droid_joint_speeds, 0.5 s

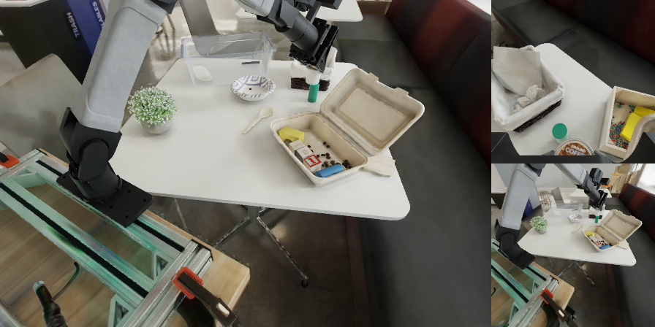R joints -18 131 97 -2 1 1, 575 -188 140, 78 -27 -57, -34 -94 -1, 45. Camera -118 -393 450, 60 39 -70, 52 -85 -3

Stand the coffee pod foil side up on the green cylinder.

[0.01, 0.02, 0.04, -0.02, -0.01, 0.00, 0.60]
